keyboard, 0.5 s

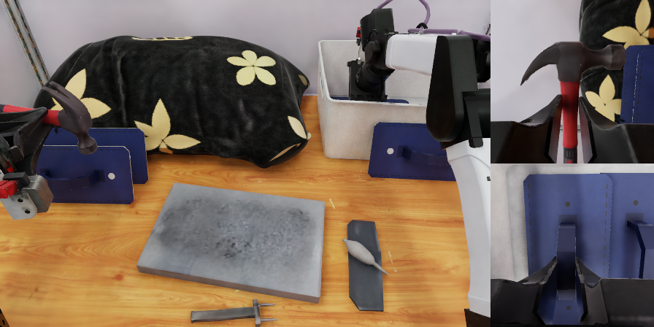R 264 497 757, 5 75 66, 100 0 -8, 20. L -306 313 449, 69 1 72, 1 100 -2, 22. Camera 549, -1 67 75, 100 2 0

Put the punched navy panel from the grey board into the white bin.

R> d1 f1 z40 L> x22
